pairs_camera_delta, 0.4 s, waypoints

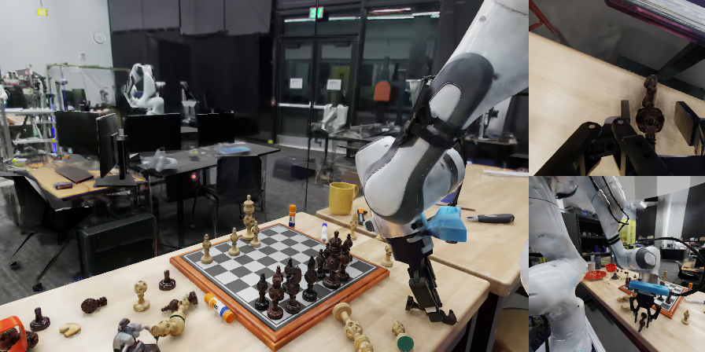R 328 256 631, 38 93 1, -45 20 -87, 42. Camera 412, 3 -97 -24

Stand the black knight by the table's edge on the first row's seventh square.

position x=-1 y=+3 z=+2 rotation rx=+0.0 ry=+1.3 rz=+0.3 grip=-39
